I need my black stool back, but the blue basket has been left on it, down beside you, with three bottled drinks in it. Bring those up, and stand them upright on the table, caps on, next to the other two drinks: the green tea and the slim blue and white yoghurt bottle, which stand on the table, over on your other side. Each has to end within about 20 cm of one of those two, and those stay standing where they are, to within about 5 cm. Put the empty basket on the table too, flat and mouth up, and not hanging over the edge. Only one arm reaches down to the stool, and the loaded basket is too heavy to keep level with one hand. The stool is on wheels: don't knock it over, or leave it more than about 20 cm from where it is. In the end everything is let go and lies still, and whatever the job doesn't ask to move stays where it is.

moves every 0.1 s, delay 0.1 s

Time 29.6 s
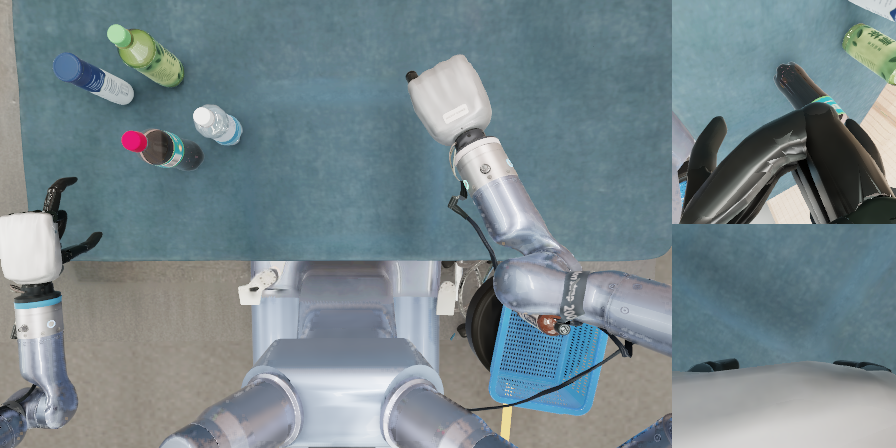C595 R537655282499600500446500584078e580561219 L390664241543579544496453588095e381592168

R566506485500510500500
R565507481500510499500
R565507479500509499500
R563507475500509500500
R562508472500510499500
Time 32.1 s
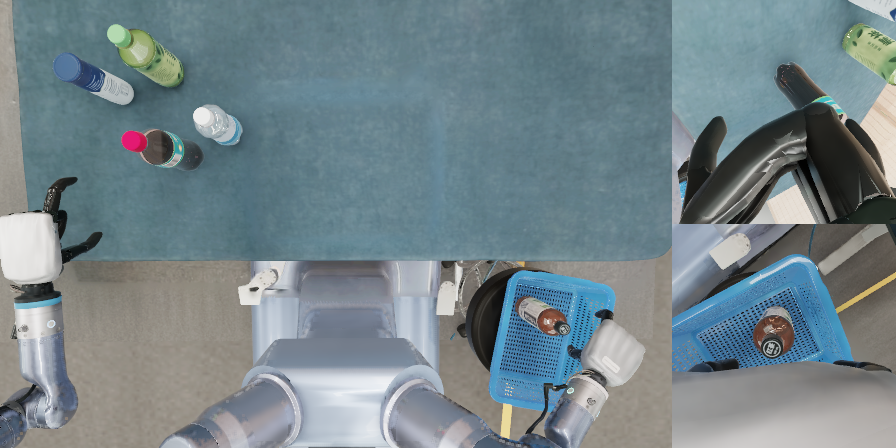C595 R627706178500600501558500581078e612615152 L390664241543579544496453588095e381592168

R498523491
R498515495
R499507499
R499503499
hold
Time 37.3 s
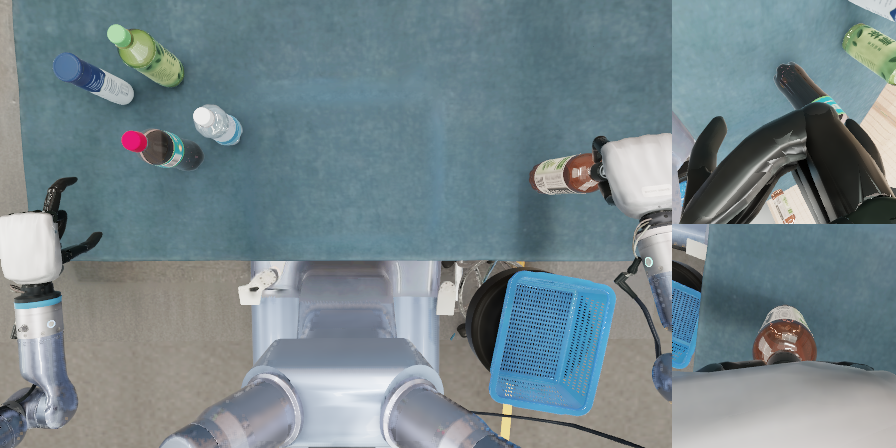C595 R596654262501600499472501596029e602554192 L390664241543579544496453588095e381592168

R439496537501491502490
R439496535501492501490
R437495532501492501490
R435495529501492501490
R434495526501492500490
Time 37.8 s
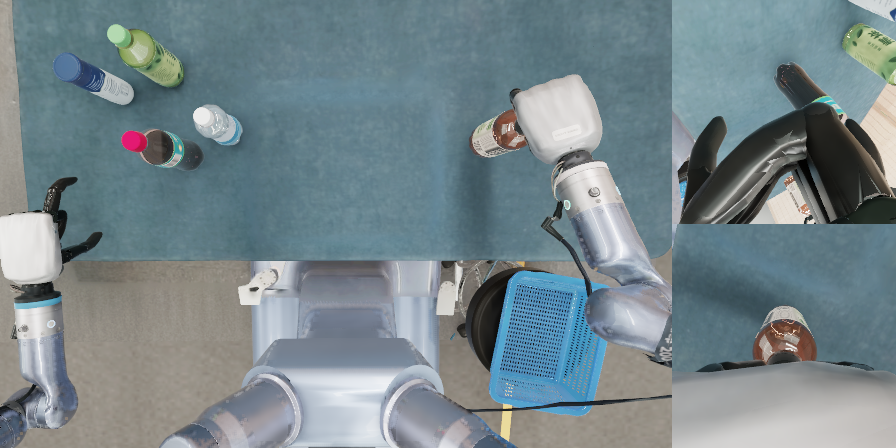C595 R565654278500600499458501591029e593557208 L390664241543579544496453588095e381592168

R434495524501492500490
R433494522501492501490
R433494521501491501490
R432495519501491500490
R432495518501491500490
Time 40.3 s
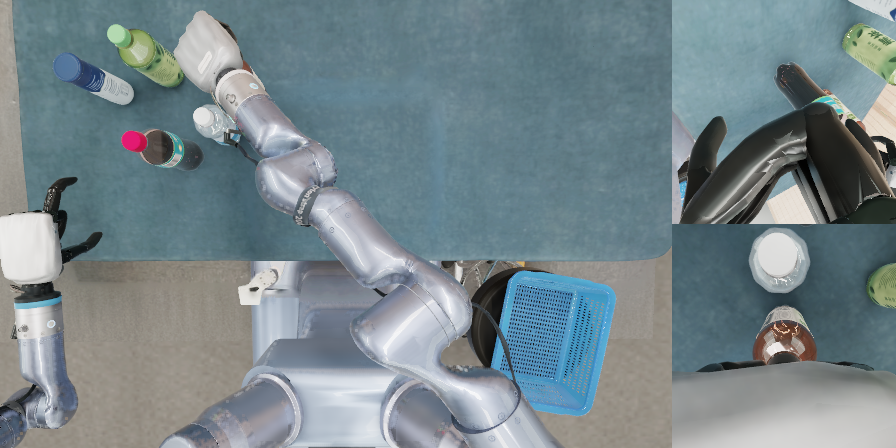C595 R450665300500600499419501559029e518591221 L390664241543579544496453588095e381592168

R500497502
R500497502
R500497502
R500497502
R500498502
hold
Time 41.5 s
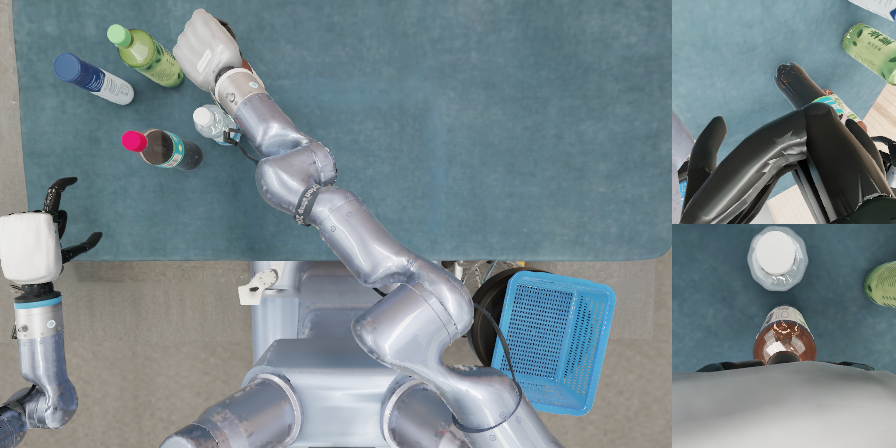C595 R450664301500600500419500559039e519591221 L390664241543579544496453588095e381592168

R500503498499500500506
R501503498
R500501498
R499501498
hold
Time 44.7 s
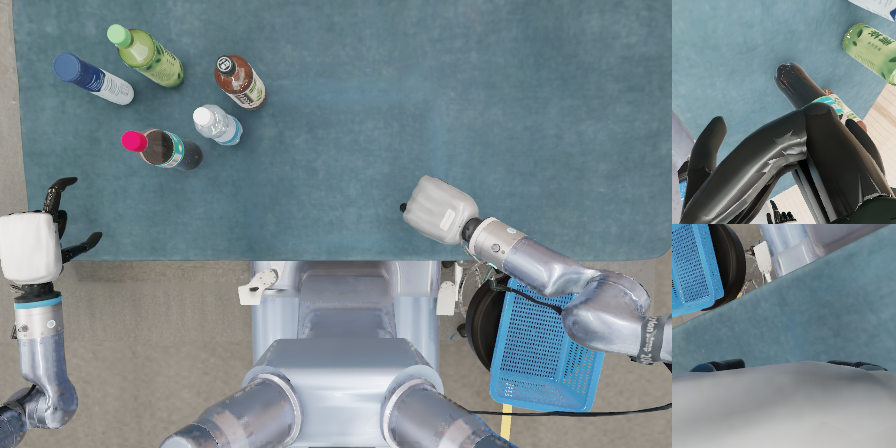C595 R543677239527594479411533532067e604570204 L390664241543579544496453588095e381592168

R544526457494497492500
R542526455494497493500
R539526453494497493500e518516463
R538527452495498493500
R536528452496497494500
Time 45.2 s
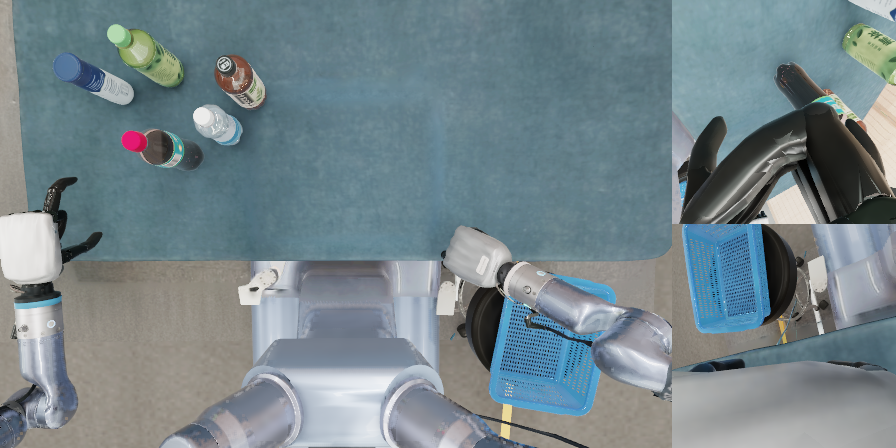C595 R565691217542587472415548522067e615578186 L390664241543579544496453588095e381592168

R534528449495499495500
R533529449496500496500
R531530448497500497500
R529532447497502499500
R528533448497502499500
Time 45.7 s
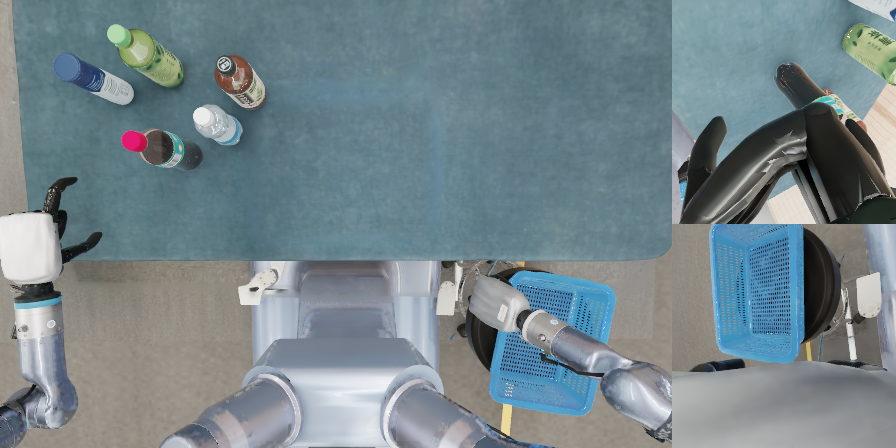C595 R583706193552581473419557514067e618589161 L390664241543579544496453588095e381592168

R528535449497502500500e480528448
R527535450498500501500
R524535453
R522535457499502501500
R515532470
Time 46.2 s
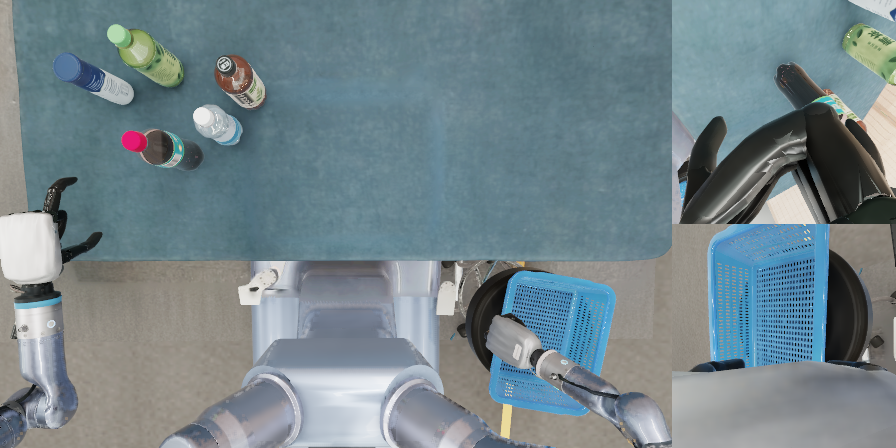C595 R599724168554580473419558511067e609604137 L390664241543579544496453588095e381592168

R509530479499502501500
R503522492
R501514498
R500507502
R500502501
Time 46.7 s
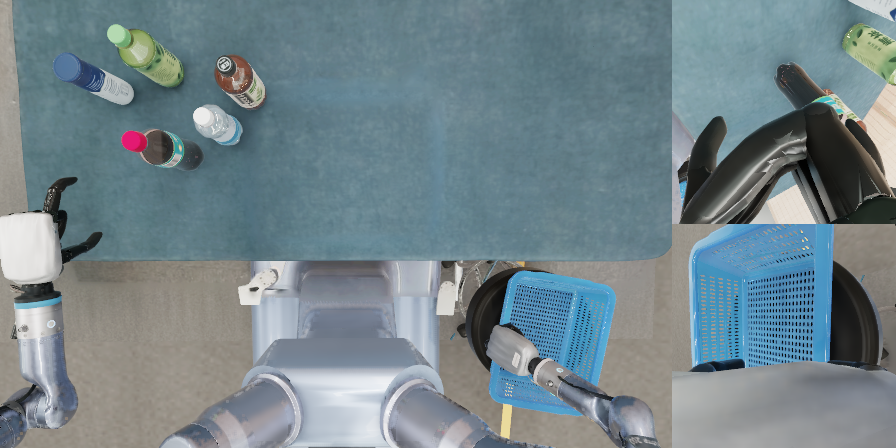C595 R603736161553580471419557511067e604615135 L390664241543579544496453588095e381592168

hold
hold
R500503501
R500506501
R500514501
R500521502
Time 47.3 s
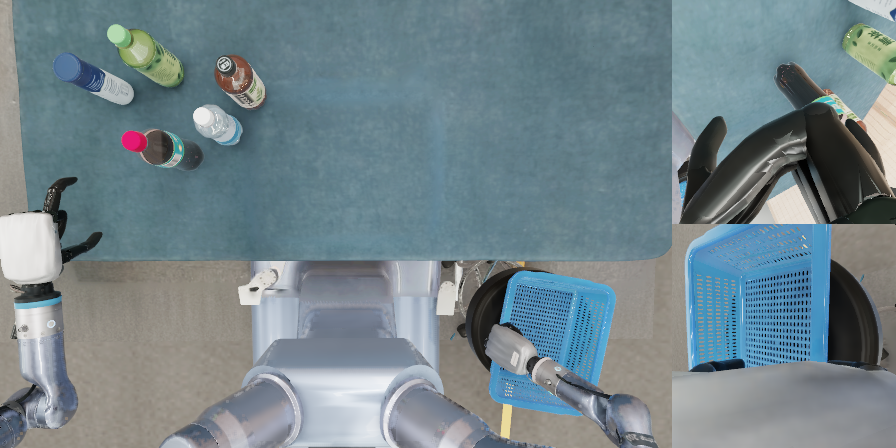C595 R603738161553580471419558511067e603618136 L390664241543579544496453588095e381592168

R499526502500500500496
R499529502
R499524501
R498517502
R499511502
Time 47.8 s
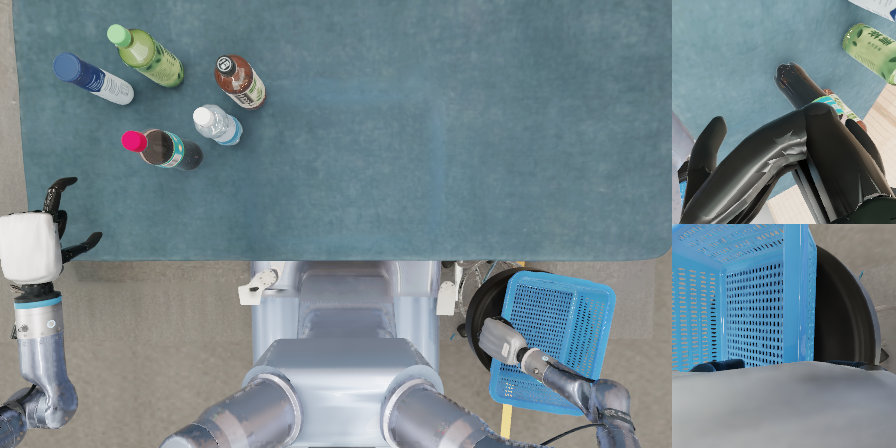C595 R603750161553580472419558511067e599629142 L390664241543579544496453588095e381592168

R499507501
R500503501500500500460
R500501501500499500460
R500500501500499500461
R499500500500500500476
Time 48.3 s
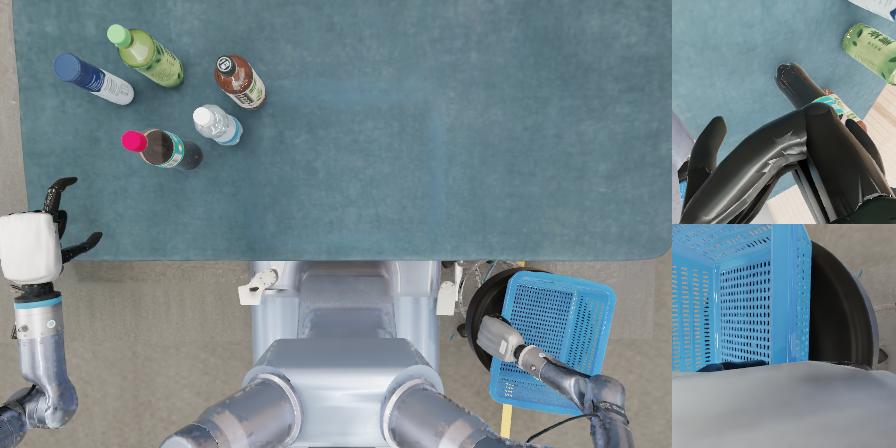C595 R603753161553580472419558511016e598632145 L390664241543579544496453588095e381592168

hold
hold
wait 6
R500496500
R500491500
R502479499
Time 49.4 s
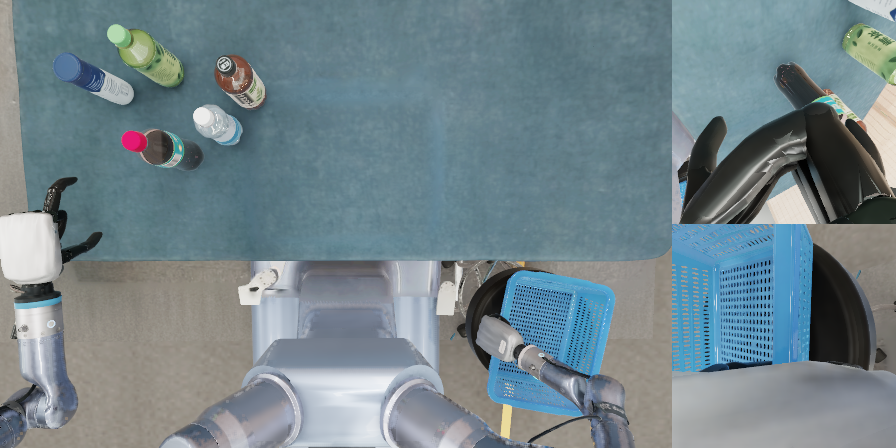C595 R602752161553580472419557511004e599629143 L390664241543579544496453588095e381592168

R504469498
R504456497
R504448497
R504440497
R503436498500500499500
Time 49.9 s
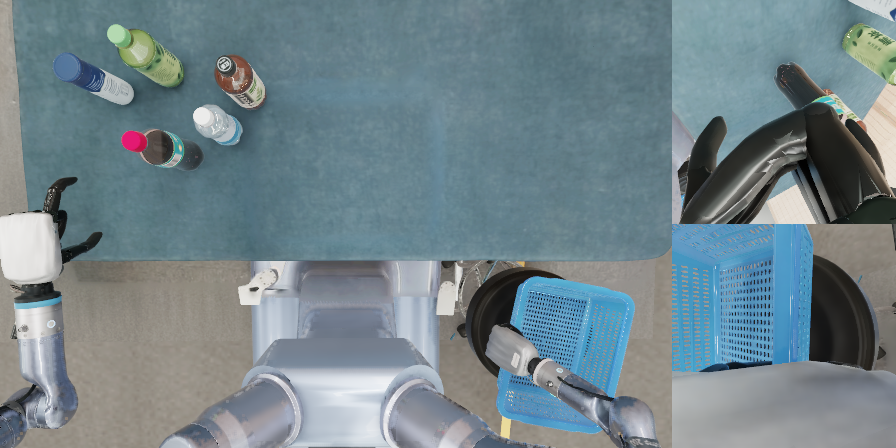C595 R602731161552580471418557511004e604611134 L390664241543579544496453588095e381592168

R502435503
R503436509
R502437517
R500438522
R499443531
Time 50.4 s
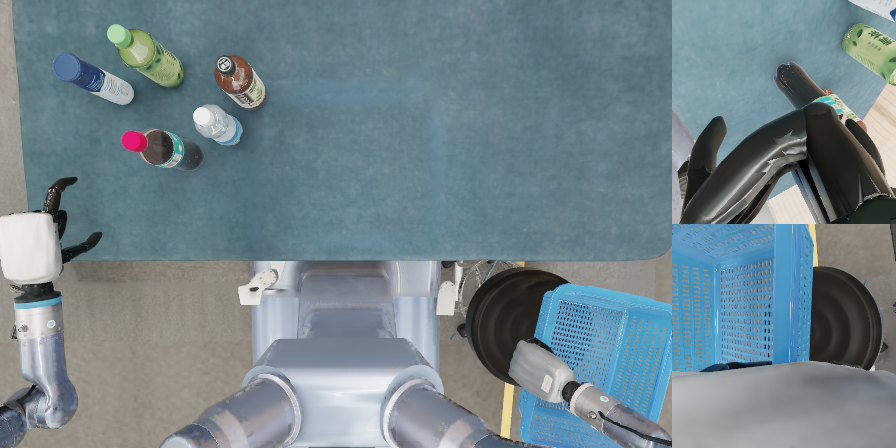C595 R601698165552580471419557512004e607581133 L390664241543579544496453588095e381592168

R498448536
R496460546500497499500
R494470554500496499500
R493482563502495499500
R491490566502495499500
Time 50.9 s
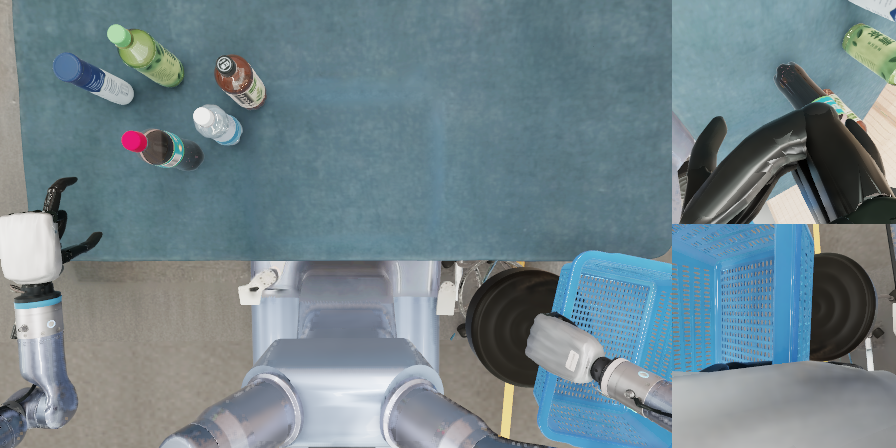C595 R597677187552580470418557510004e609565147 L390664241543579544496453588095e381592168

R488495568502494499500
R487498568502494499500
R483500568502494499500
R480500566501494499500
R476500565501494500500
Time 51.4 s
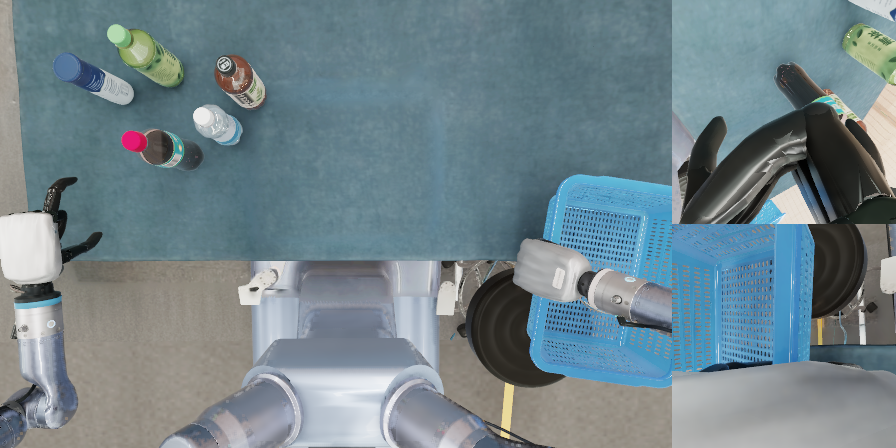C595 R589676219554580473418557506004e616571172 L390664241543579544496453588095e381592168

R474500564501495500500
R472500562501496500500
R470499562501496500500
R468502560501496500500
R467505559501496500500
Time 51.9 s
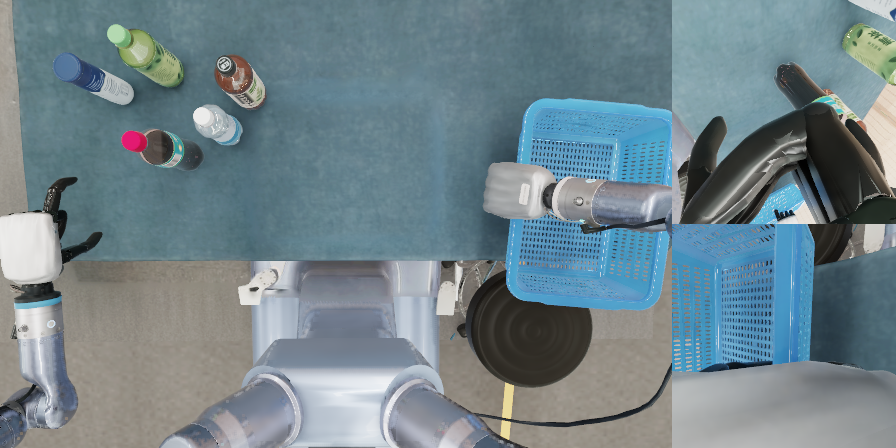C595 R575676251555580477418557502004e609582201 L390664241543579544496453588095e381592168

R470508552500497500500
R472511546500497500500
R479517531
R485521520
R493518510
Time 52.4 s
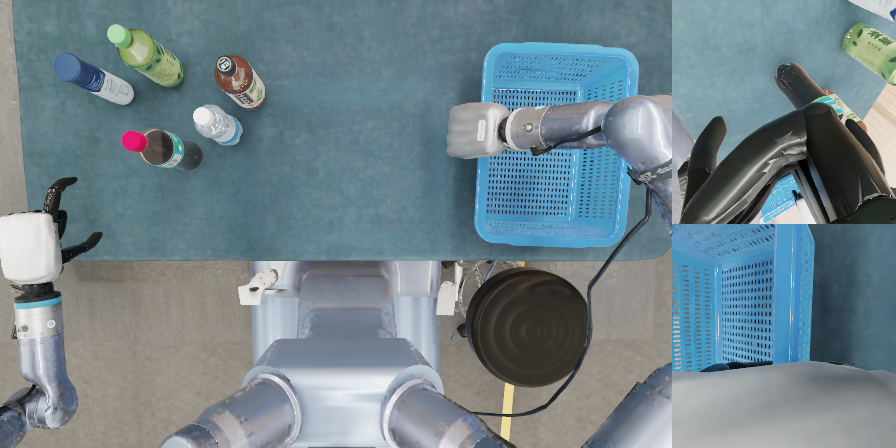C595 R562683272556580479418557498004e593593220 L390664241543579544496453588095e381592168

R496513506
R498509503
R500507502
R500505502
R500504502
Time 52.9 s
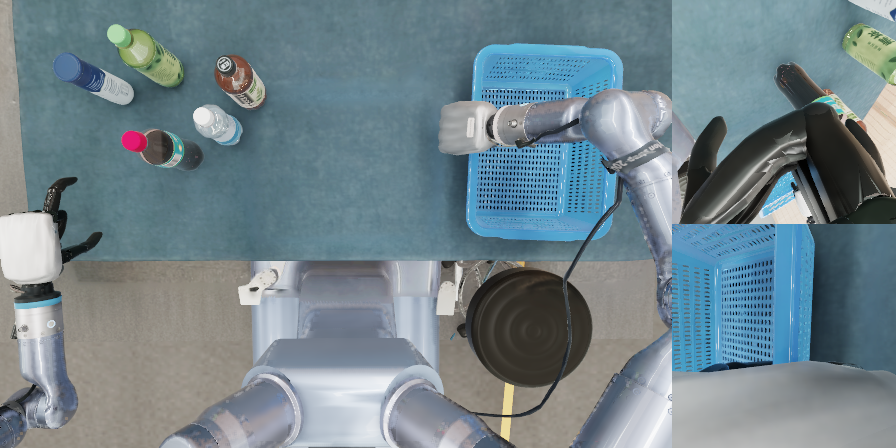C595 R561689274556580479418557498004e589598222 L390664241543579544496453588095e381592168

R500503501
hold
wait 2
R501500501501499500540
R501500501501499500540
R500500501500500500540
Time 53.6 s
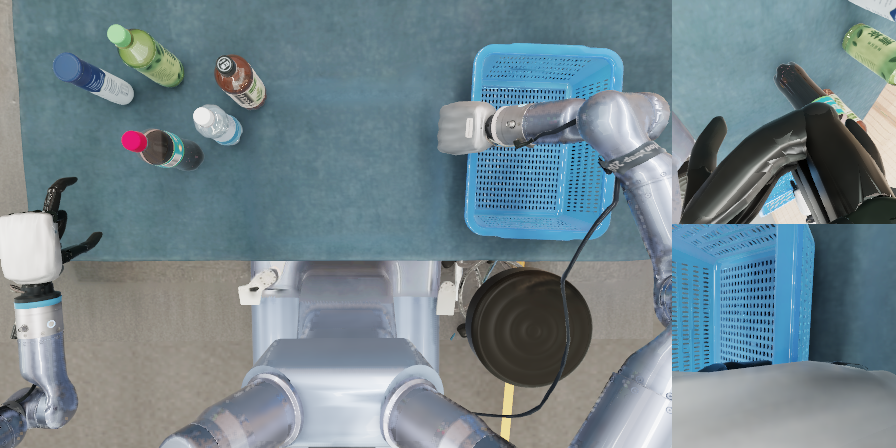C595 R560690274556580480418557498023e589598222 L390664241543579544496453588095e381592168

R500499501500500500532
R500499500500500500519
R499500500500500500508
hold
hold
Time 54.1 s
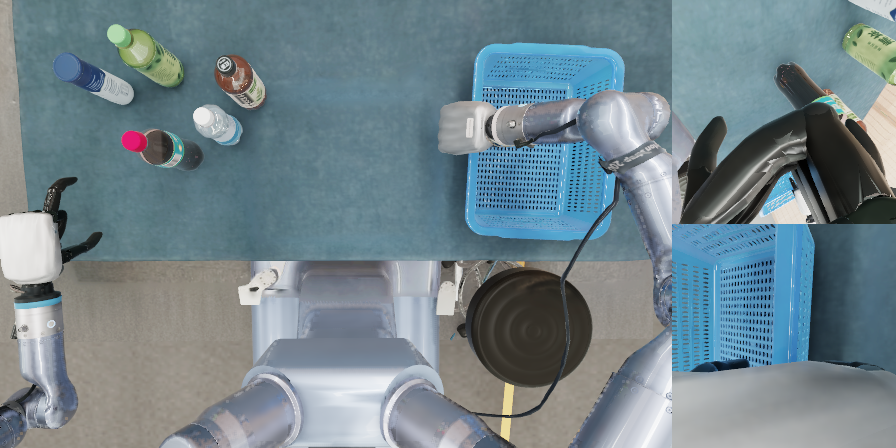C595 R561690274556580480418557498060e589598222 L390664241543579544496453588095e381592168

hold
R500495500500500500505
R500491500500500500505
R500480500500500500508
R499471500500500500508
R498460502501499500512
R499454501500499500511
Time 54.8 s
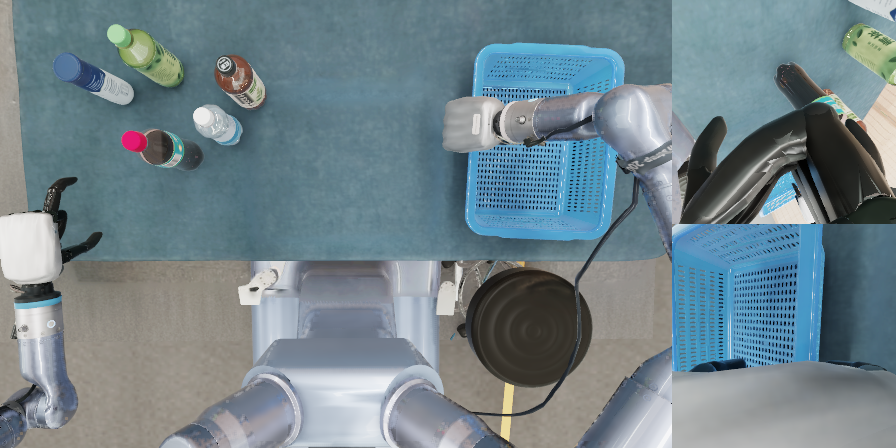C595 R561680274557580479418558498067e591593222 L390664241543579544496453588095e381592168

R499458501500499500511
R499465500501499500508
R499476499500500500507
R500485500500500500505
R500493500
